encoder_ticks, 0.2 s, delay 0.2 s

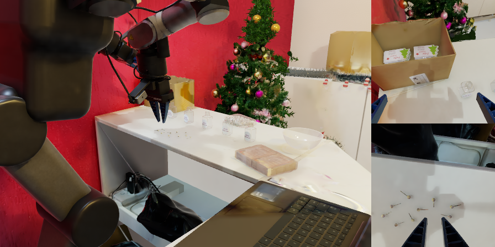R joints -90 -30 95 -100 112 -67 2, 341 13 54, 18 2 -98, -12 99 0, 17. L joints -5 10 5 -137 -163 -79 -88, 441 214 184, 81 -13 -58, -16 -99 0, 101. Camera -386 -770 383, 70 65 -31, 68 -73 0
1028,1712,3129,915,3326,1290,2070,17,1987,2164,2103,493,190,1144,1046,101

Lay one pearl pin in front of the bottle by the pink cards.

1056,1734,3151,945,3352,1310,2072,15,1987,2164,2103,493,190,1144,1046,101
